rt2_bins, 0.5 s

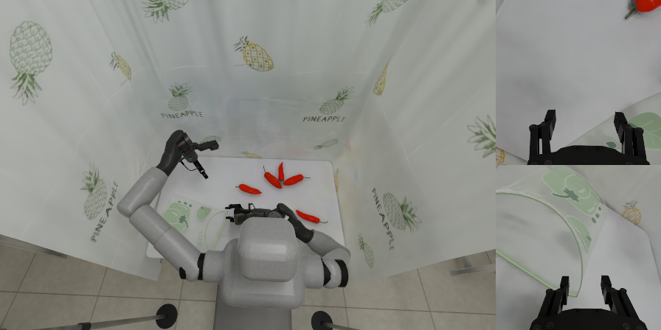R 281 151 119, 17 88 -44, 83 11 55, 41. L 480 297 162, 1 -19 -98, -81 -58 10, 72. Camera -104 46 1236, 51 2 -86, 4 -100 1

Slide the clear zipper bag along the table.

0 130 126 125 126 128 125 113 128 128 128 128 128 128 0
